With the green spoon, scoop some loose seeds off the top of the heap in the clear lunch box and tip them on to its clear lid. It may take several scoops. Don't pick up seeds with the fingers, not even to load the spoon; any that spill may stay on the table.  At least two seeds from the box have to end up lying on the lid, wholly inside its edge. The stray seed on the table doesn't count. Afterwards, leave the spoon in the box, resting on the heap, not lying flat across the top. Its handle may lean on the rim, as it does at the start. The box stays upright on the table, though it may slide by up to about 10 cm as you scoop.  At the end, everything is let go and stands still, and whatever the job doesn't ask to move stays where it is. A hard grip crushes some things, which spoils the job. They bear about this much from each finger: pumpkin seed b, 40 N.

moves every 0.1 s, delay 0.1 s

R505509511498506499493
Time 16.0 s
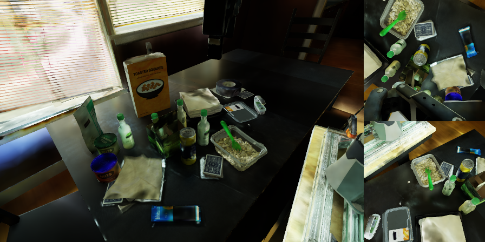C537 R519523337501599515461515409088e637450305

R510519521496511499492
R512522526495514498494
R513527531495516499492
R511529532494518500492
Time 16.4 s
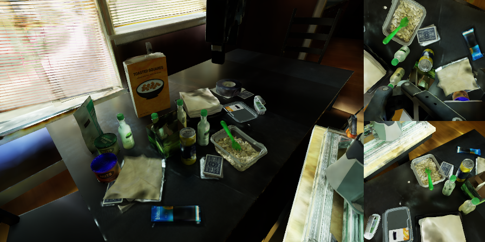C537 R522528342505599512454513412079e636450305

R510528528494517501494
R510529527494518501493
R510530527494518501493
R510529526494517501495
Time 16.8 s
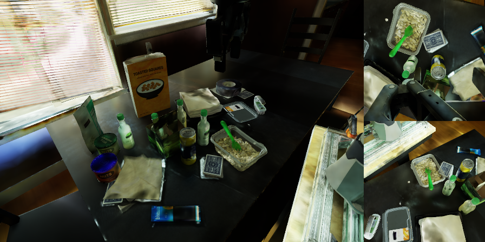C537 R527536351508599506440510420068e633449307

R510532527494518502493
R510534527494518502493
R510535527494518502493
R510536527494518502494
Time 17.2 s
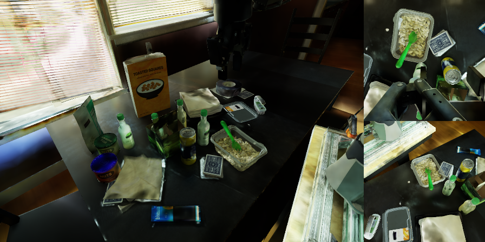C537 R531546360509600500428506431058e629448309

R509538526494517502493
R509539526495517502495
R505528518496513501500
R505530517497512501496
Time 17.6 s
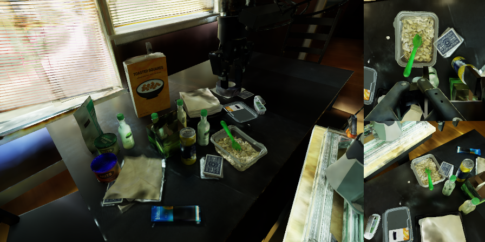C537 R535557368508599493418503442051e625447312

R504532517497512501500
R506538519497513501500
R505530515497511501500
R505532515497510501500
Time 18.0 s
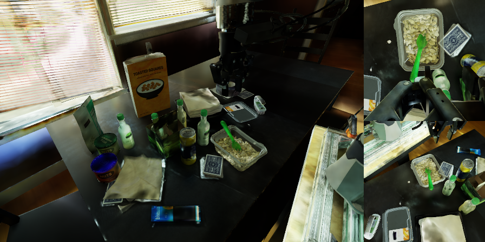C537 R537566373508599490413502451047e619446317

R504535515498510501500
R503533514498510501500
R505538514498510501494
R505541515498510501494
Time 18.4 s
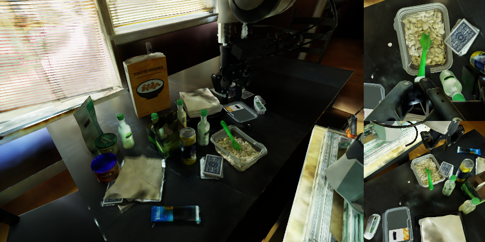C537 R539576377507599487410501457046e614446323

R504538514498509501500
R504540513498509500500
R503540513498508500500
R502538512499508500500
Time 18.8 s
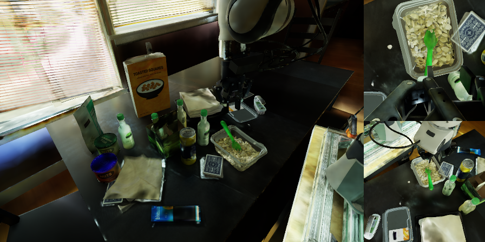C537 R541587381507599485407501464041e607447330

R501527509499506501500
R500523507499505501500
R499519506499504501500
R498517506500504501500
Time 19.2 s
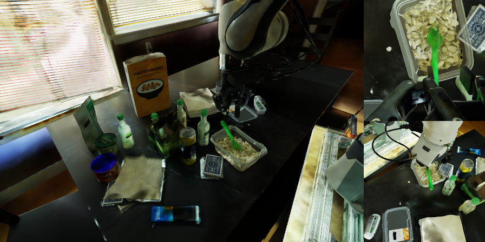C537 R542596382507598484405501467041e601448337

R498515506500504501500
R498513506500503501500
R498512506500503501500
R498511506500503501500
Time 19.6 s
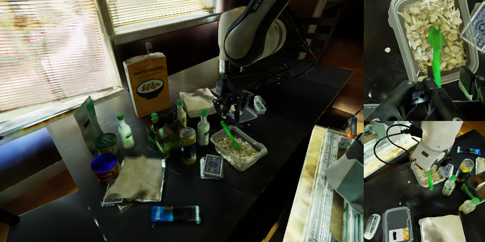C537 R543601383507598484405501468041e598450340

R498510507500503501500
R498510507500503501500
R497507507500503502500
R497504506500503502500
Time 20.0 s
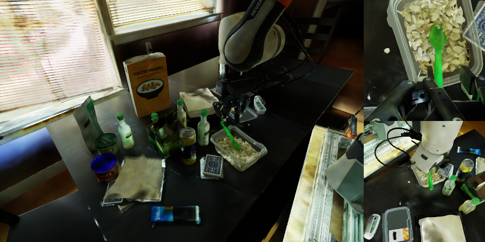C537 R543604383507598484405502469041e596450342

R496502506500503501500
R497500505
R496500505
R497500505
R497500505
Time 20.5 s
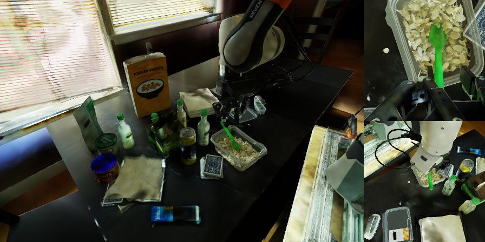C537 R543604383506598484405501470041e596451343

R498500503
R499501502
hold
hold
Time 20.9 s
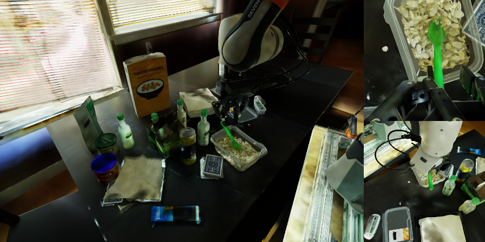C537 R542605385506598484404501472041e596451343

hold
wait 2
R501511499
R503522499
R505532497
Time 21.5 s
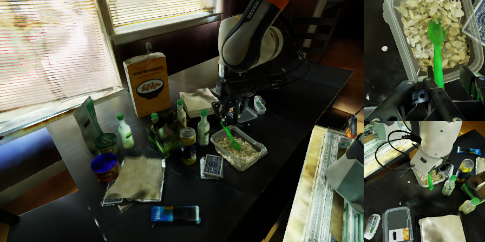C537 R542606385505599484404501472041e595452344

R506537496499499500500
R506536495
R505532494
R503523495499498501494
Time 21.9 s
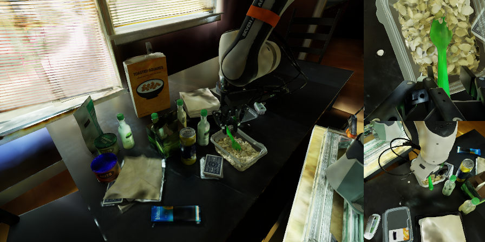C537 R543615384505599484404501473041e589455350

R501517496499497501494
R500509498500497501493
R499504499
R499502499500497501495
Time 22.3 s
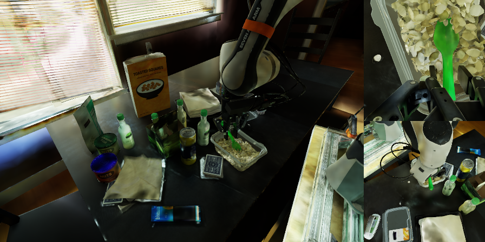C537 R544621383505598484404501473034e586458354

hold
R499501499499497501495
hold
R499501499499499500471
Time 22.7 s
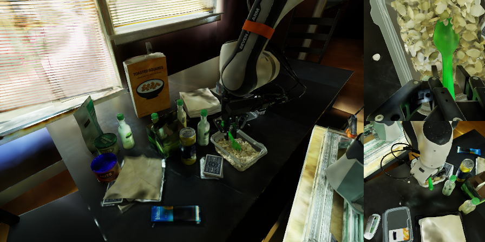C537 R544621383505599484404500472028e586458354

R500501499500499500473
R500500499500499500476
R500500499500499500485
R500500499500500500486
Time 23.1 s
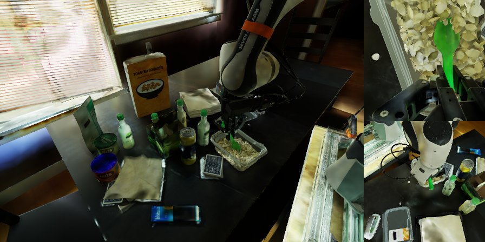C537 R544621383505598483404500471014e586458354

R501500500500500500486
R501500500500500500486
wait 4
R500489501502499501490
R499478503504497501490
R497474509511494503490
R497471514518490504490
R499472514523489505490
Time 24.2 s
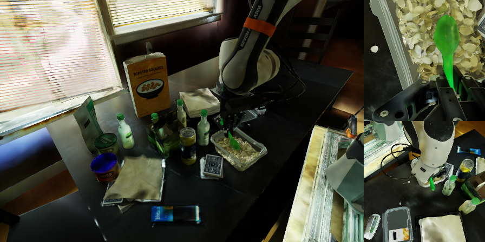C537 R542618386503599489405500467014e587457352

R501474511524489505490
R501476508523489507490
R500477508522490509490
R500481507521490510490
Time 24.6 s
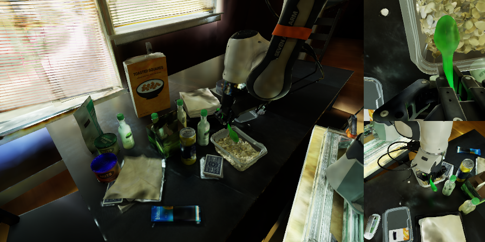C537 R542613393499599514411505456014e587455346

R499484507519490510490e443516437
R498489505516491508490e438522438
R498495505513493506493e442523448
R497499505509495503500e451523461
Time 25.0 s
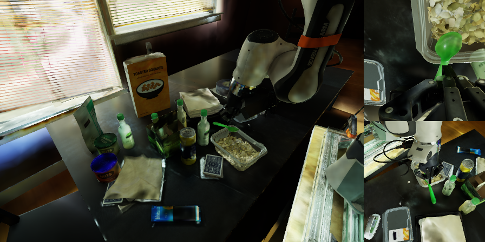C537 R542610395489596526414504450000e580456337

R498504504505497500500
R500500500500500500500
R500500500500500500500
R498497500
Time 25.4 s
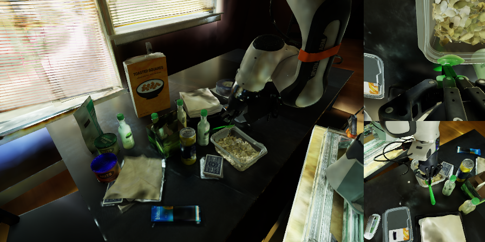C537 R543611395488594531415507447000e570460330

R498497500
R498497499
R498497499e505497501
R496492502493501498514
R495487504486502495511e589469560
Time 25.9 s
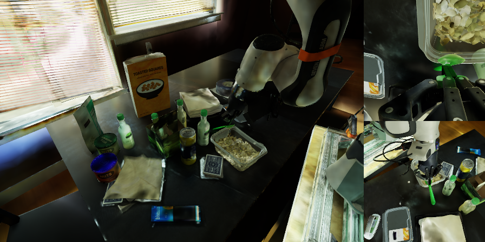C537 R543611395488594531415507447001e571460332

R493482509480503492519e596467560
R490470517476503491510e593469549
R491464519472504488517e580475535
R491463516468503487508e560483525
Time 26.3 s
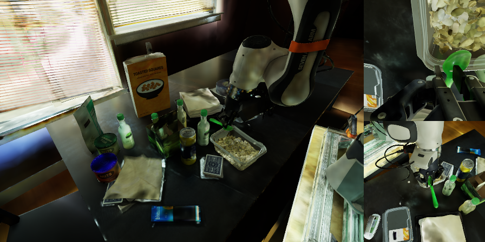C537 R542615396494597522414506450022e580457344

R489464511464503487513e541491522
R486466506461503488505e523500524
R482472502461502490507
R481482502465502492500
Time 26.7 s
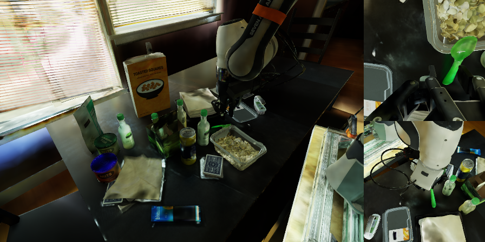C537 R543608402509600496411506454035e590455351

R483497503470502492500
R484509502471503491500
R484517503472503490500
R483520504474503491500
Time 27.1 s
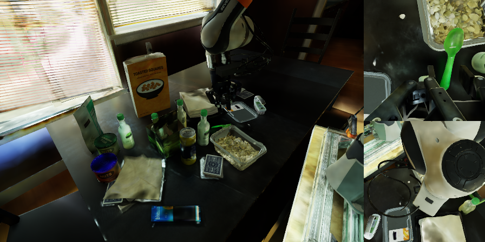C537 R541604405518593468410502457038e588461360

R483518504478502494500
R484515503482502496500
R485511501484502497500
R486507499486501498500
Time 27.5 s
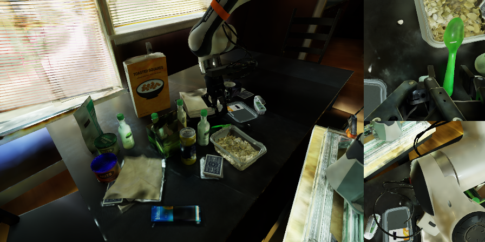C537 R539610408524584452409502459038e582472372

R486504498487501498500
R487503497488501498500
R488503497488502498500
R489502496489502499500
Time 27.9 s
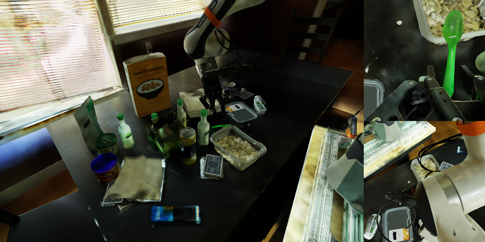C537 R538612410526579445409502460038e579479377

R490500495492501500500
R490498494493501501500
R491495492494501501500
R491493491495501501500
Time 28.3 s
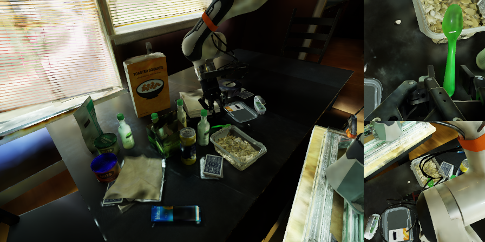C537 R537614411527577442408502460038e577484380

R492493491495500501500
R494495492496500501500
R496497495
R498500497
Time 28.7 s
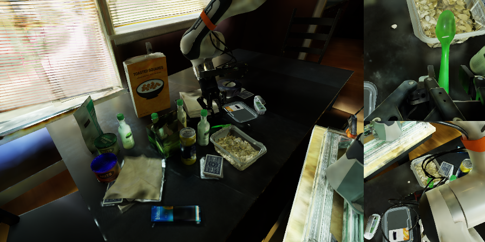C537 R535612409526575439408500461038e577484380

hold
hold
hold
hold
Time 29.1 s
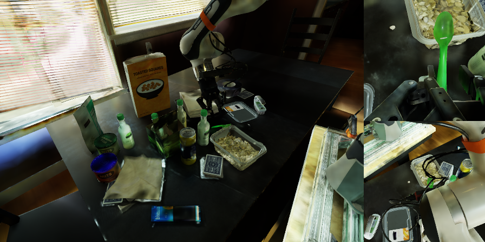C537 R535613409526574438408499461038e577485381

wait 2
R501513494501503500500
R502527488501506500500
R503528488501506500500
R506531485502504499500
